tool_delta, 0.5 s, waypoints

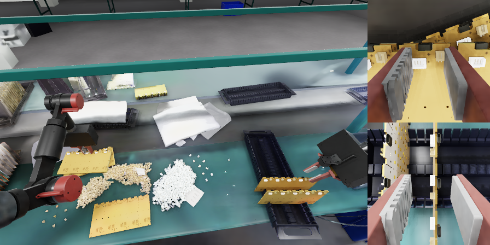R 421 534 290, -50 87 0, 0 0 100, 28. L -437 646 470, -2 100 7, 100 2 6, 22. Base. Head 0 45. Camera 685, 0 70 71, 100 0 0

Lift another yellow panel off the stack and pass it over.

R502500497500500500500 L492509435499542504478 B500500500 E500499
